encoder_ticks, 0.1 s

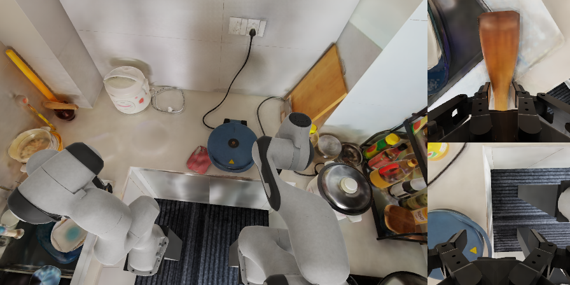R joints -1 -41 -1 -154 0 112 45, 322 -265 507, -3 2 -100, -100 2 3, 85. L joints 59 5 0 -165 4 162 -41, 161 523 225, -9 -10 -99, 77 -64 -1, 29. Camera -93 -34 1405, 48 3 -88, 10 -99 2
2042,1586,2038,295,2052,3320,2556,85,2719,2109,2045,170,2098,3896,1585,29

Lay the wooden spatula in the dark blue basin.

2042,1586,2038,295,2052,3320,2556,85,2719,2088,2045,165,2094,3879,1588,0
